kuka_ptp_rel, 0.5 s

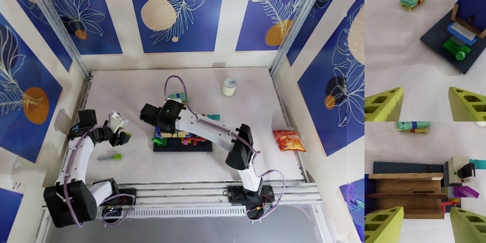R joints 64 116 118 -87 33 62, 261 6 207, 52 -17 -84, -4 -98 18, 50. L joints 11 62 43 -43 39 51, 261 249 143, 47 -55 -70, -75 -66 1, 50. Camera -169 -15 949, 51 1 -86, -2 -100 -2

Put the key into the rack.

R: PTP_REL {A1 0.00, A2 0.02, A3 -0.26, A4 0.18, A5 0.00, A6 -0.03}
R: GRIP(51.1)
L: GRIP(50.9)
